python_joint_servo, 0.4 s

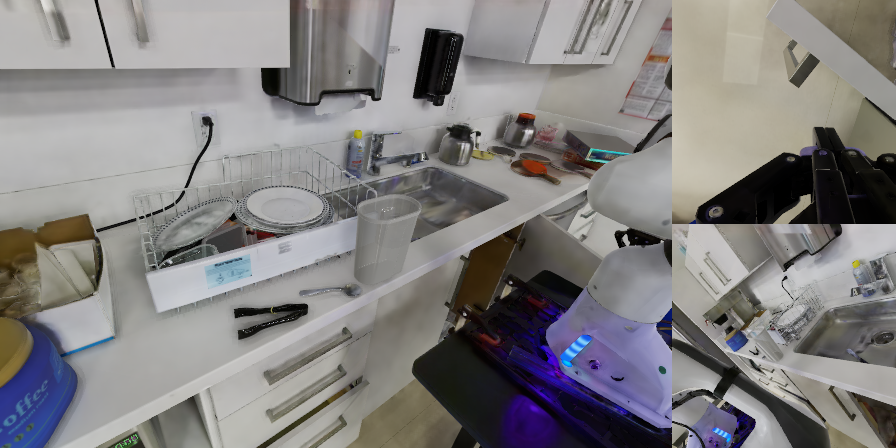R joints -77 40 -7 -114 13 156 -14, 67 -600 -25, 2 -2 -100, 99 16 2, 0. Camera -17 697 564, 66 -54 -52, -60 -80 7
arm.servo_j([-1.337, 0.700, -0.115, -1.982, 0.230, 2.730, -0.241])
arm.gripper.move(0.000)

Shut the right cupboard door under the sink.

arm.servo_j([-1.319, 0.774, -0.103, -1.997, 0.238, 2.819, -0.216])
